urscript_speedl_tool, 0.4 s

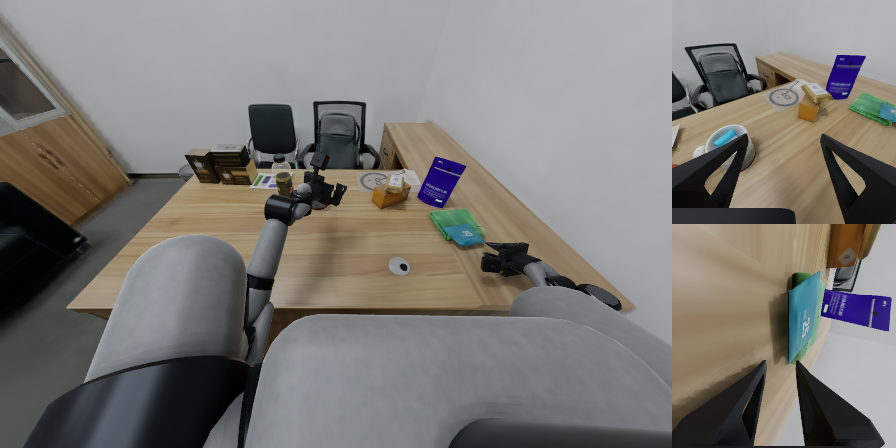R 533 519 388, -14 51 85, -8 -86 50, 35. L -5 359 532, 55 28 78, 82 0 -58, 89. Base. Camera 553, 1 72 69, 100 -1 0

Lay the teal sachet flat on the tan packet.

speedl(in_tool([0.006, 0.002, 0.012, -0.03, 0.04, -0.01]), a=5) # right
rq_move(153) # right
speedl(in_tool([0.000, 0.000, 0.000, 0.00, 0.00, 0.00]), a=5) # left
rq_move(0) # left
set_base([0.000, 0.000, 0.000])
